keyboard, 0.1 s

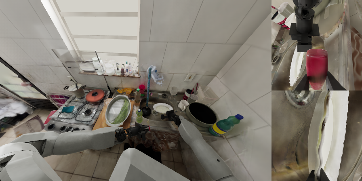R 344 761 420, -9 71 70, -10 -70 70, 4. L 95 615 215, 92 25 30, 8 63 -77, 19. Base. Head 25 46. Camera 800, 0 70 71, 100 0 0

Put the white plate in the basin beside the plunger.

R> a2 f5 w4 x4 L> x19
